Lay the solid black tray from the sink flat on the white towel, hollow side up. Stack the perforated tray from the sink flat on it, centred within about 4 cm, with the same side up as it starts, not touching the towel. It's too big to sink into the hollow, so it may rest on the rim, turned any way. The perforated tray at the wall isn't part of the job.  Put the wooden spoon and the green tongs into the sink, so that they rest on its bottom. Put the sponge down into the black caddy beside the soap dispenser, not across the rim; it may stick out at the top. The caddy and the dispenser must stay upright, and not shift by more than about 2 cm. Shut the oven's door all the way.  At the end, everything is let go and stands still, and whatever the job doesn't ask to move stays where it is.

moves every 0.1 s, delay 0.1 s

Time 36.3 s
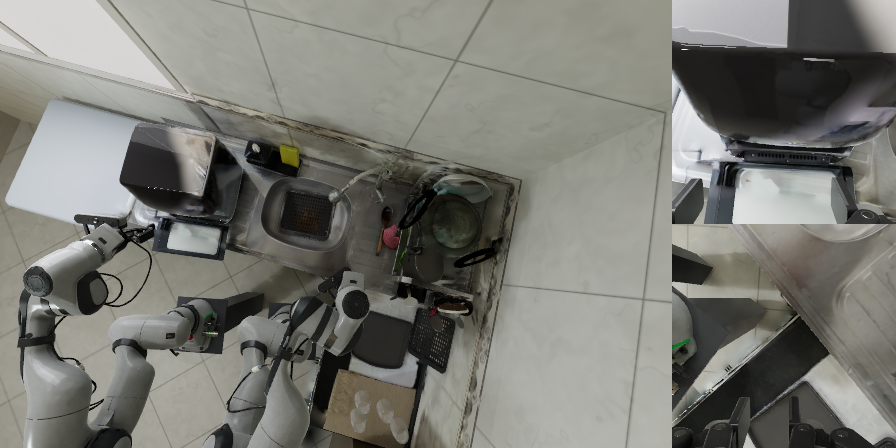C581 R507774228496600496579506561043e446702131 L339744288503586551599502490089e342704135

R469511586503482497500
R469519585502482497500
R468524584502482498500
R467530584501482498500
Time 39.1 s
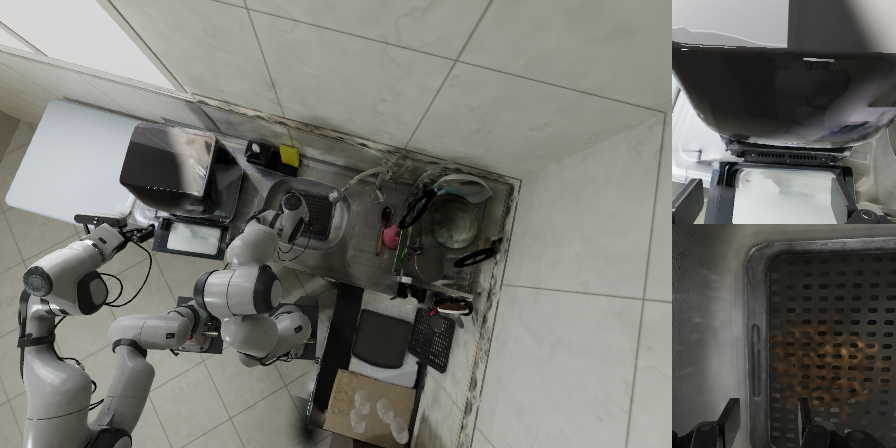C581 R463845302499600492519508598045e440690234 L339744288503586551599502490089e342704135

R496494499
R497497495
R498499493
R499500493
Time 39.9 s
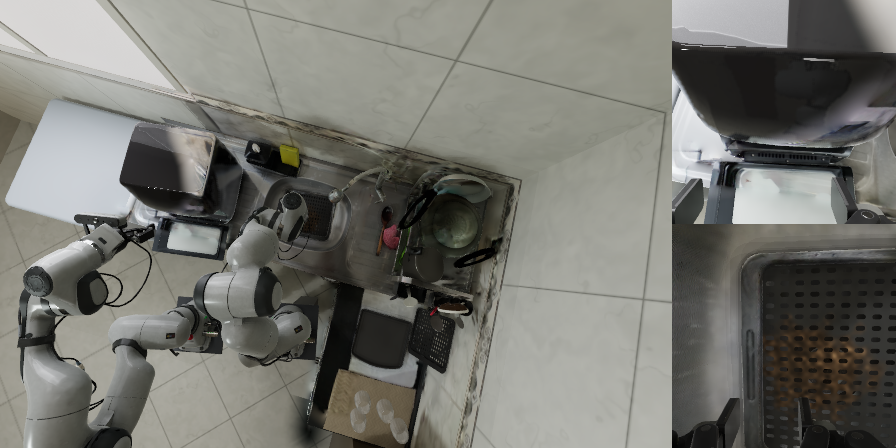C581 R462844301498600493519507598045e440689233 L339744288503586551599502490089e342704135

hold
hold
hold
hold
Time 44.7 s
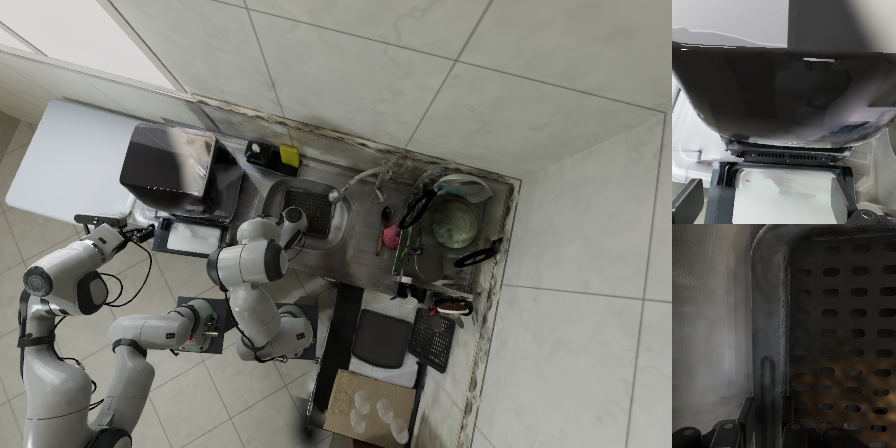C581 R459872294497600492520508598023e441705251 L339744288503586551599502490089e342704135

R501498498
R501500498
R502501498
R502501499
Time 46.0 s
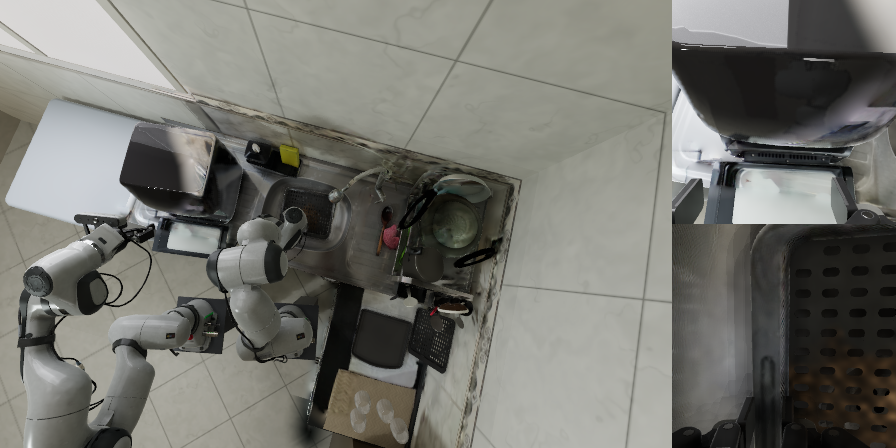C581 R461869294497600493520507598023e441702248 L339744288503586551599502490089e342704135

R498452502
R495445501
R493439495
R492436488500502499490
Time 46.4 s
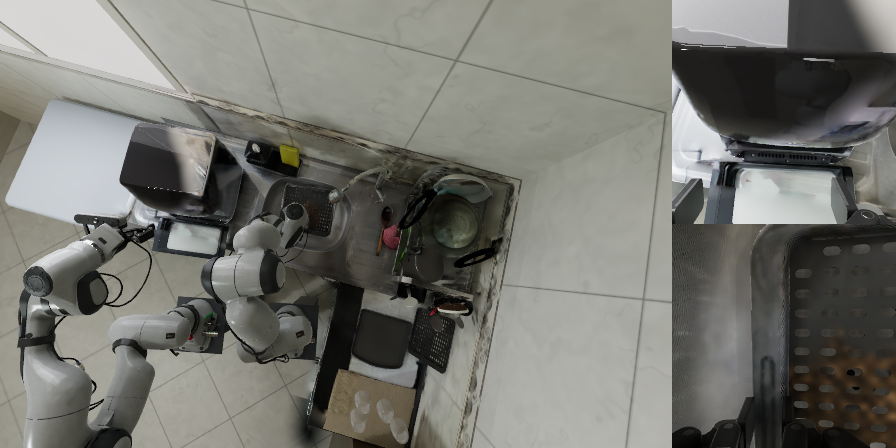C581 R462855296497600493519508598023e442693238 L339744288503586551599502490089e342704135

R489428471501504499490
R486421457502505499490
R482414446503506500490
R477410440504507502490
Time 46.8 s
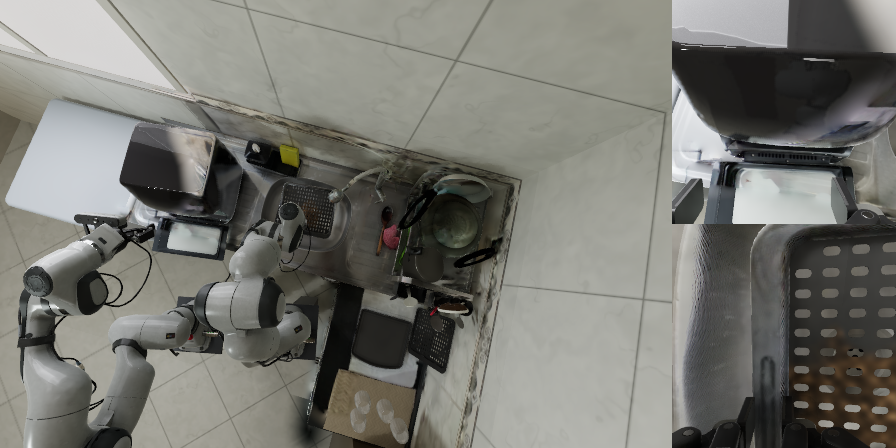C581 R462837288503600492522507597023e449683217 L339744288503586551599502490089e342704135

R479406439506509504490
R485404443507511504490
R499403448508514503490
R511404451508517500490
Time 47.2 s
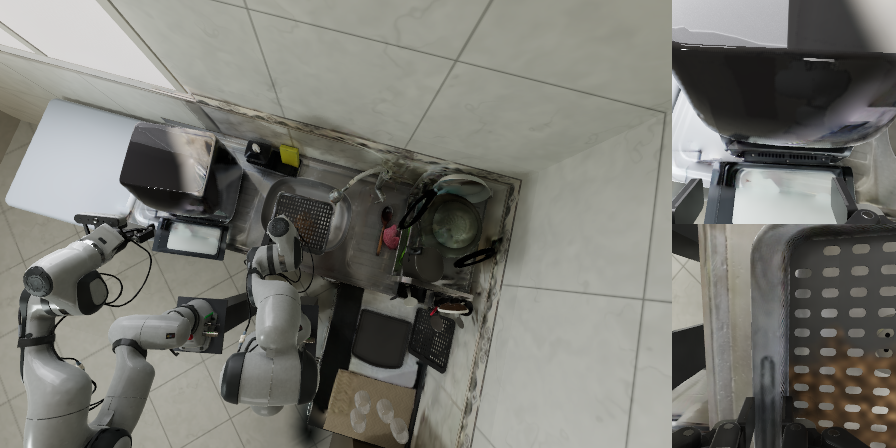C581 R456813269497600491529509595023e466681177 L339744288503586551599502490089e342704135

R523406453508521498490
R531409454507524496490
R539413455506529495490
R543416455506532496490
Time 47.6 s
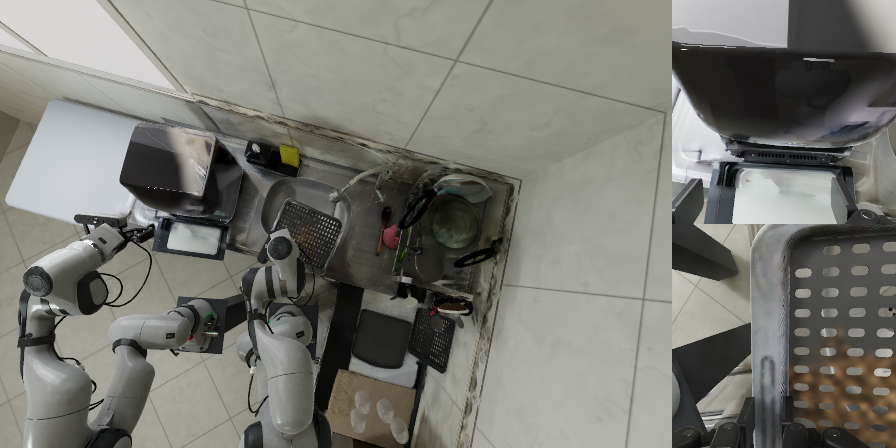C581 R464785251497600495550506586023e468699138 L339744288503586551599502490089e342704135

R548417457505537497490
R552418457504540498490
R555419457503543498490
R558421457502545498490
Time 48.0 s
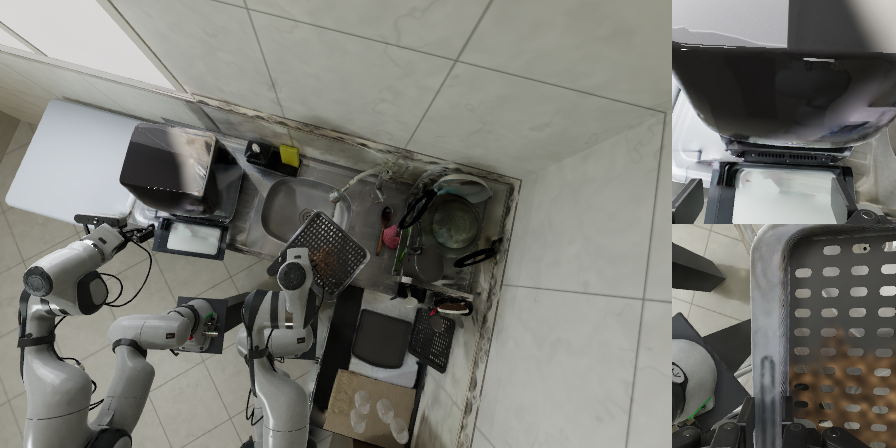C581 R479765236497600499578503563023e457712123 L339744288503586551599502490089e342704135

R558427455502546498490
R558432453501547498490
R556448447500547498490
R555461441500547498490
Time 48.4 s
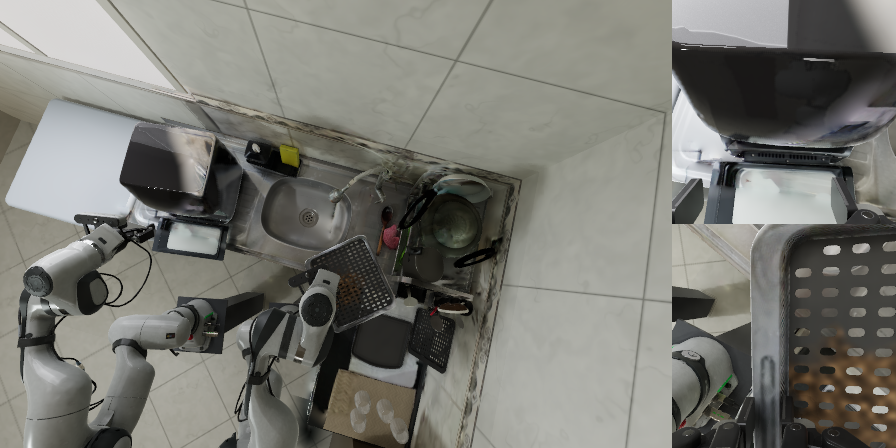C581 R492750222497600501595503530023e444715121 L339744288503586551599502490089e342704135

R552482431499547498490
R548498424498546498490
R542516422499543498490
R538528423499540498490
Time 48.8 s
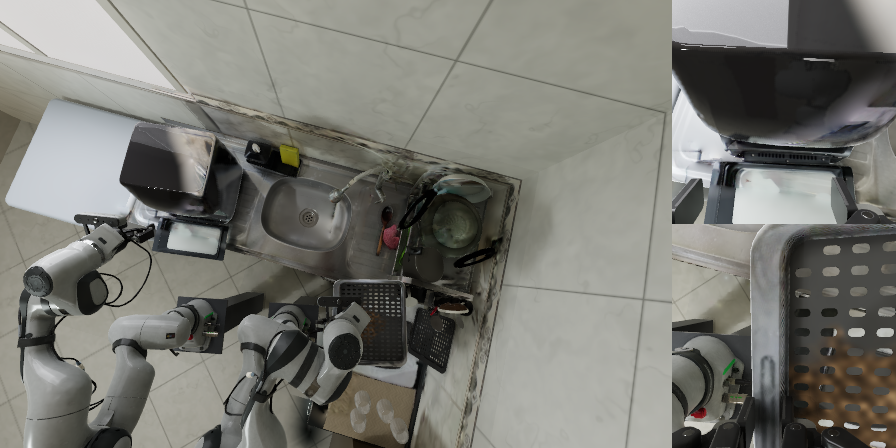C581 R505749201495600501599505488023e429717122 L339744288503586551599502490089e342704135

R534544434499532498490
R531556444499526498490
R531569461500517497490
R531577473500511496490
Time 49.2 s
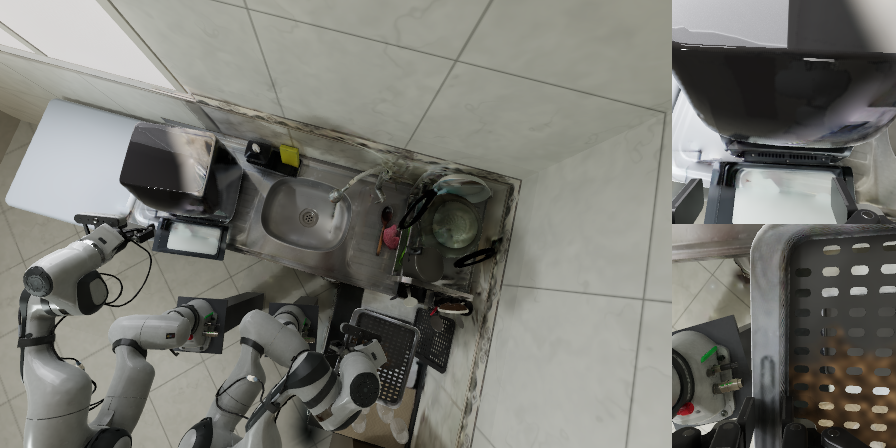C581 R513769181493600503592508462023e419724122 L339744288503586551599502490089e342704135

R530584481499504496490
R529587485499500496490
R529589485499497496490
R529589483499496496490
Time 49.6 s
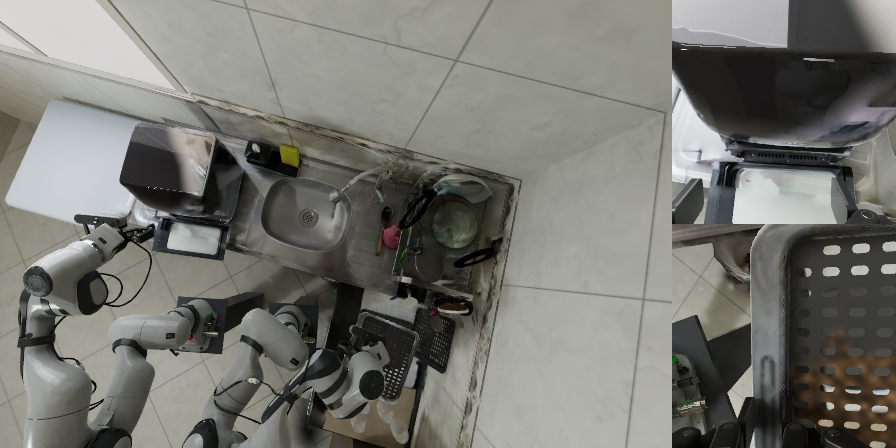C581 R519798178493600504593508464023e419731120 L339744288503586551599502490089e342704135

R530589480498496497490
R530589476497496498490
R530590473495496499490e546487489
R531591470493496500490
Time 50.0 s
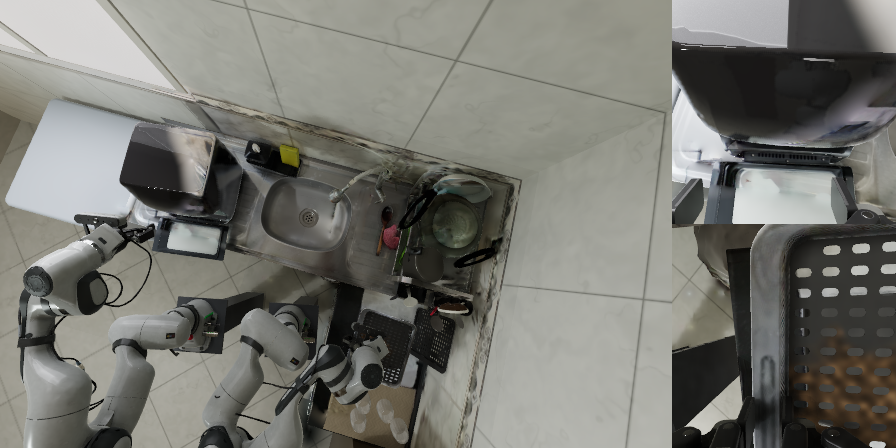C581 R524822178495599509595508469023e424735116 L339744288503586551599502490089e342704135

R530586469492496501490
R529581467492497500490
R526571468492499499490
R522564468492501498490
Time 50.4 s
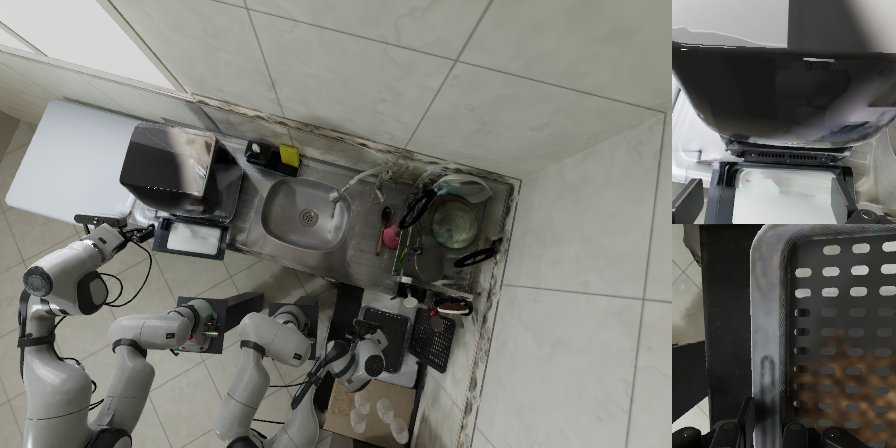C581 R527849177492599509596510475023e436739112 L339744288503586551599502490089e342704135

R518554470492503498490
R517547471492504497490e530506497
R518538474492505497490e525507497
R519532475493505496490
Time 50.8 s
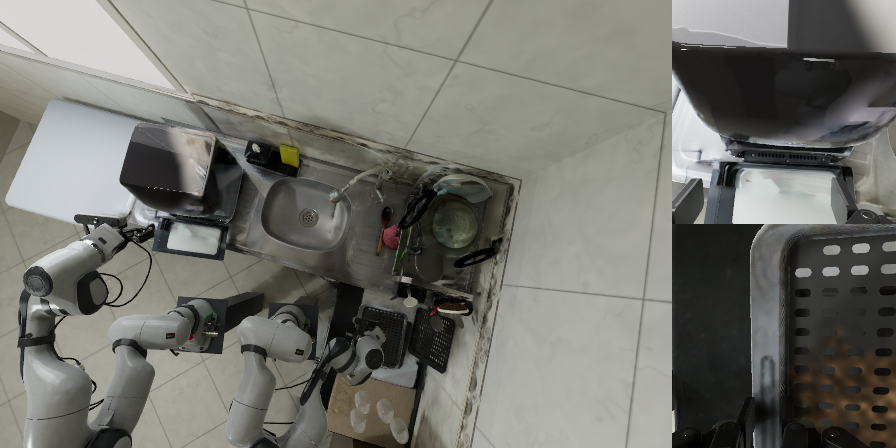C581 R527866175491599507597511478023e446744110 L339744288503586551599502490089e342704135

R519524476493505496490
R520519476494506496490
R519514476494506496490
R519510476494506496490
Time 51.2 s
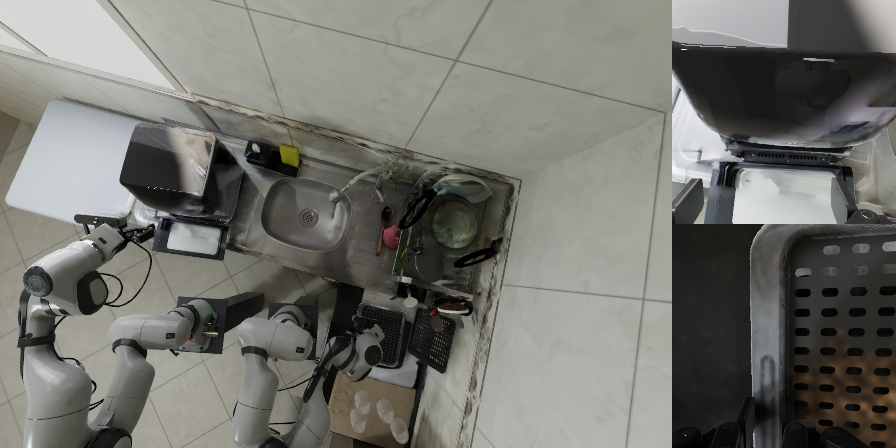C581 R527871176491599507597511478023e449747109 L339744288503586551599502490089e342704135

R519506475494506496490
R518504475494505496490
R518502474493505496490
R518502474493505496490
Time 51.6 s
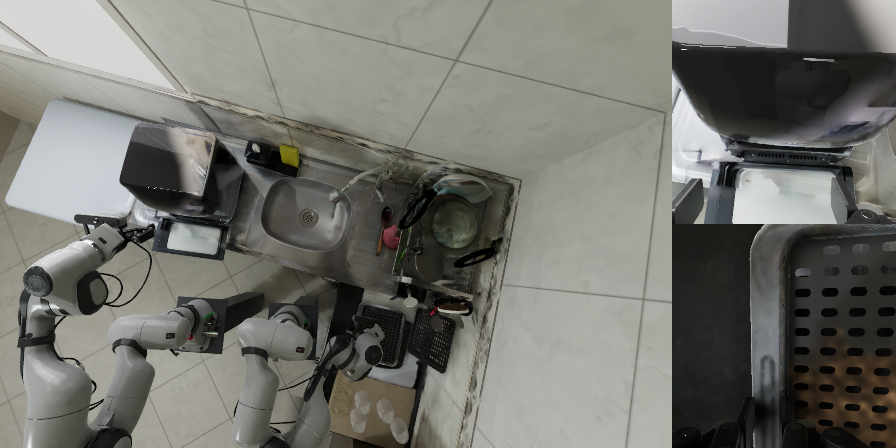C581 R528872176491599508597511477023e449748109 L339744288503586551599502490089e342704135

R518502474493505496490
R515501478494504497490
R510500485496503498490
R505498492497501499490
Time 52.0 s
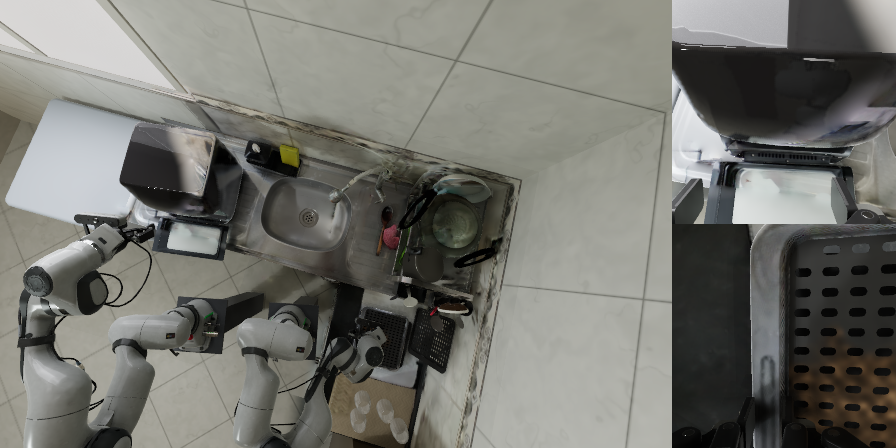C581 R532873170494600504596507473023e450748109 L339744288503586551599502490089e342704135

R501497496
R499497498
R498497498
R497498498
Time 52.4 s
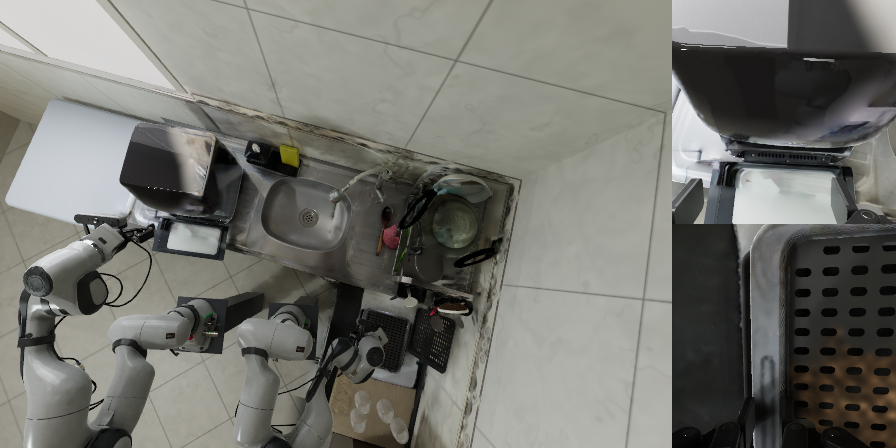C581 R533873170494600503596506472023e450748109 L339744288503586551599502490089e342704135

R496498498
R496499498
R496499498
R496499498
R497499499
R497499500
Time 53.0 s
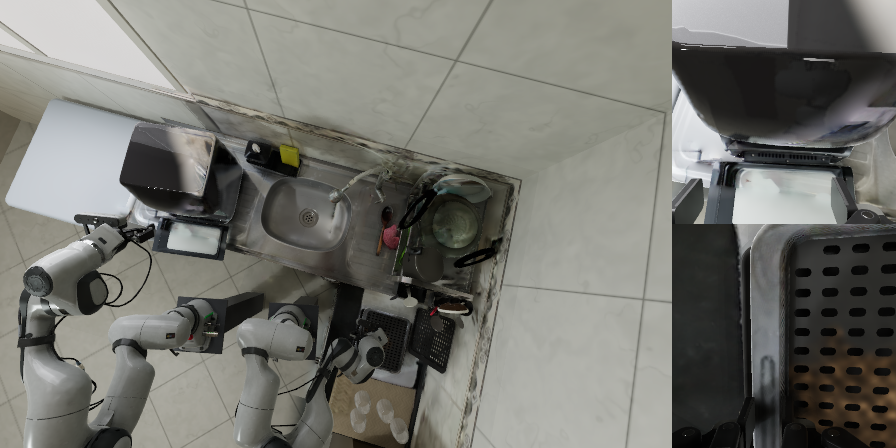C581 R532873169494600502596506473023e450747109 L339744288503586551599502490089e342704135

hold
hold
hold
hold
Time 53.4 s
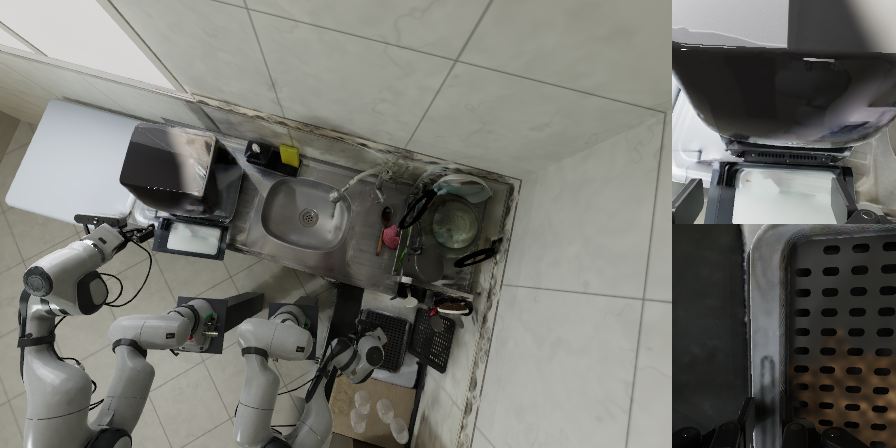C581 R532872169494600502596506473023e451746109 L339744288503586551599502490089e342704135

hold
R501500500501501500522
R501500500501501500522
R501499500501501500522
R501500500501500500516
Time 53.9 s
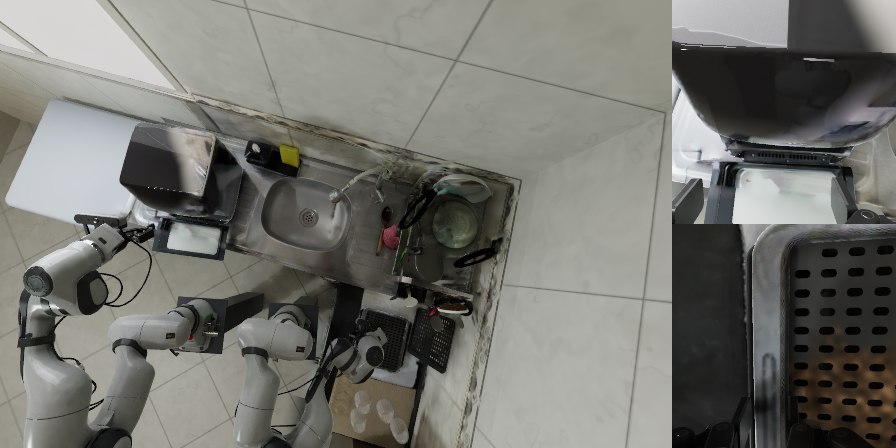C581 R532872169494600502596506473043e451746109 L339744288503586551599502490089e342704135

R499494500
R498488500
R497468502
R493451504501499502500
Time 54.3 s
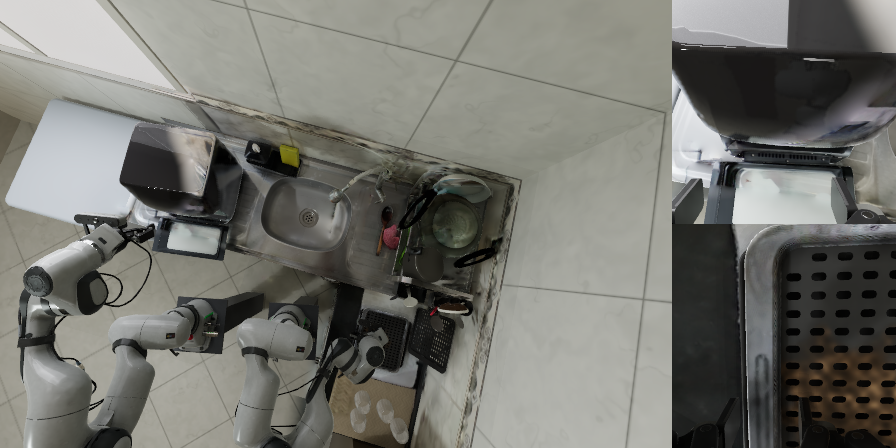C581 R534869170496600502596504473045e450744109 L339744288503586551599502490089e342704135

R488430511501494503500
R483417517500489503500
R480410523500485503500
R478408526500482503500
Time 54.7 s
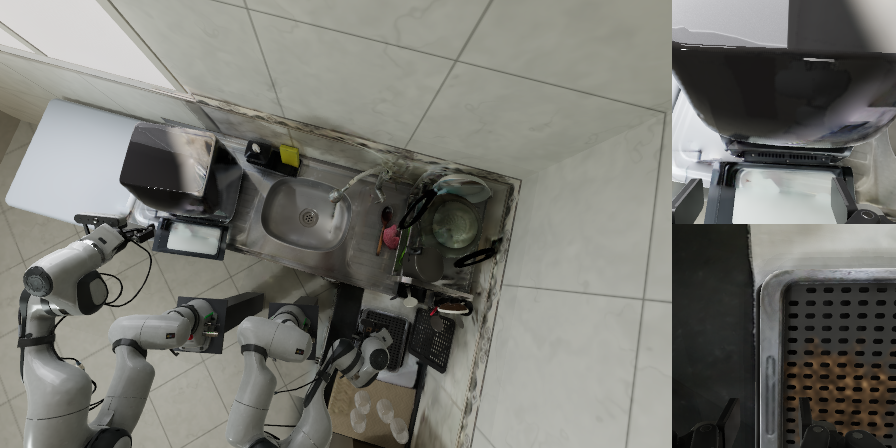C581 R534846176496600503597504478045e445735112 L339744288503586551599502490089e342704135

R478414531500482503500
R480419536501482502500e482475512
R481432547502482501492e494486507
R482442556503482500492
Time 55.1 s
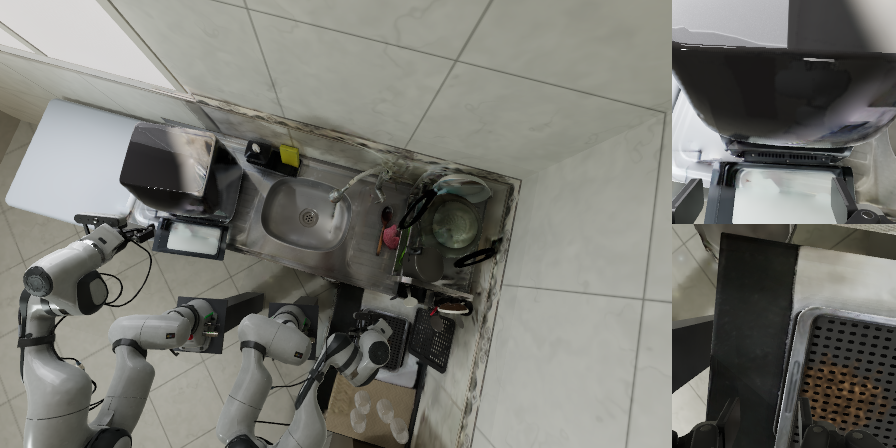C581 R529821187495600500600505494045e441725116 L339744288503586551599502490089e342704135

R481458570504483498492
R481468582506484497500
R487482591507489496500
R494490597509494494500
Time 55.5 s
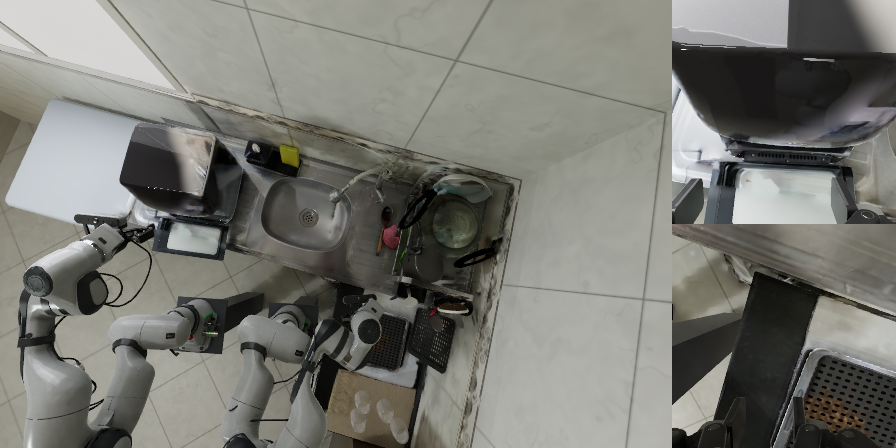C581 R523811208500600500600500510037e449720118 L339744288503586551599502490089e342704135

R508502595510502493500
R523512588509508490500
R542526580509516487500
R557535574509521486500
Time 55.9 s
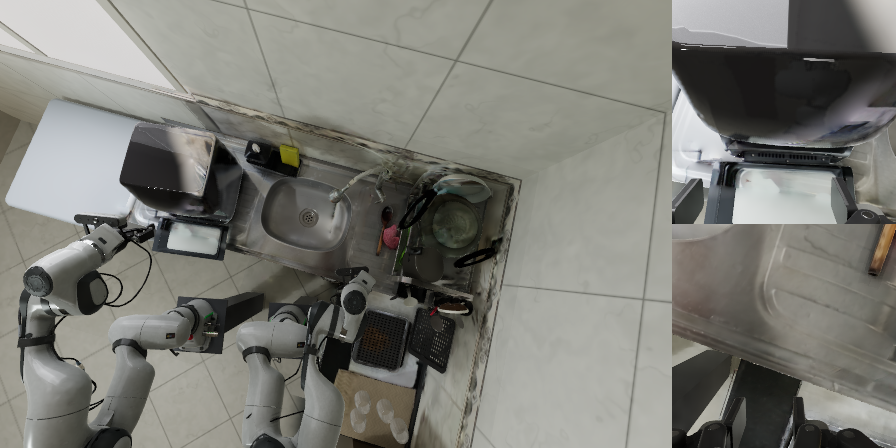C581 R523814236510599510599489504037e471715125 L339744288503586551599502490089e342704135

R564536568508522487500
R567534565506521488500
R563524561502516491500e569481585
R558516558500512493500e559493576
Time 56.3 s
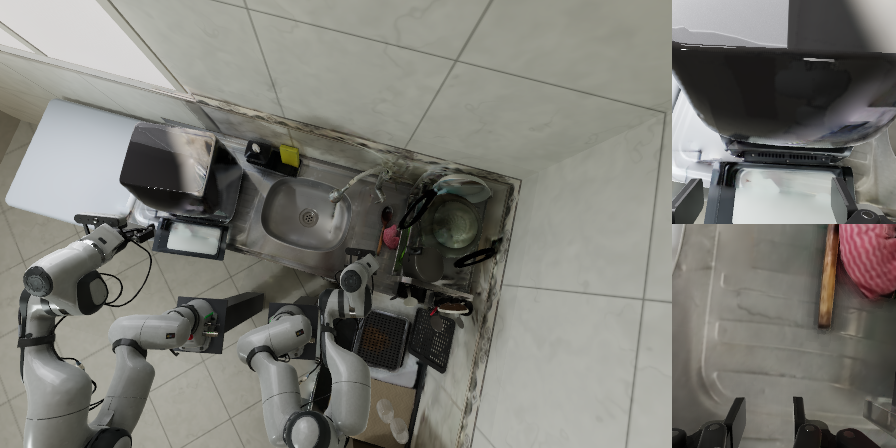C581 R537827257523596512596479481037e495706147 L339744288503586551599502490089e342704135

R550508550499507495500
R543504541499505496500
R533503527499504498500
R526503516499503500500
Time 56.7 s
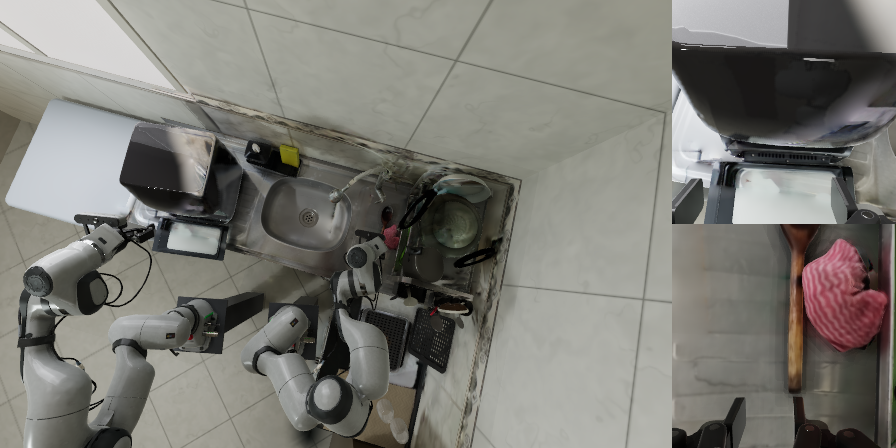C581 R545828268527596510594475478037e505705161 L339744288503586551599502490089e342704135

R520503508
R515502504
R511502502
R509502502
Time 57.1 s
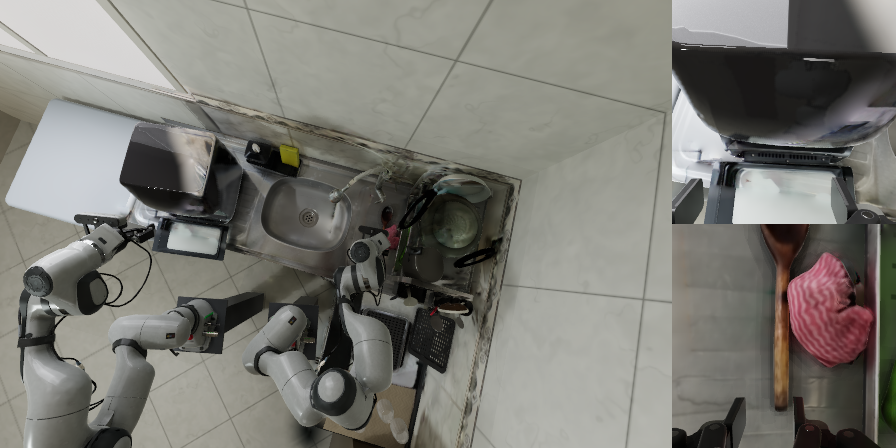C581 R548828270528595509594474477037e507705164 L339744288503586551599502490089e342704135

R509502502
R509503502
R508503503
R504503504
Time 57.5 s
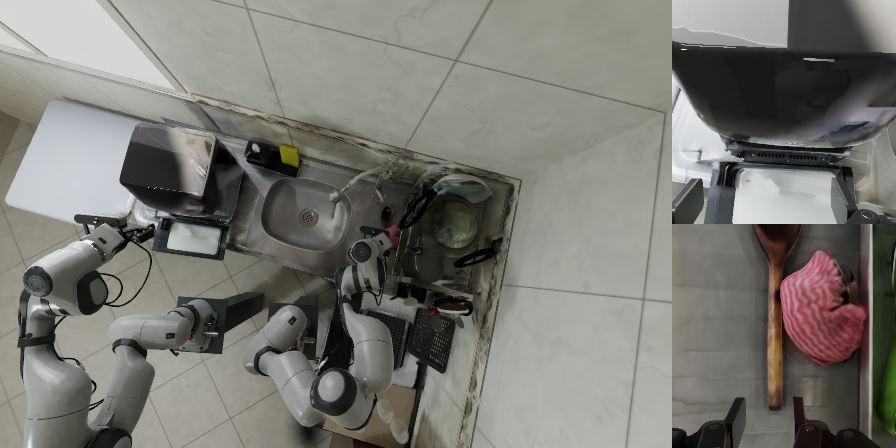C581 R550828269529595509593474476037e508706164 L339744288503586551599502490089e342704135

R499502505
R497502504
R497501502
hold
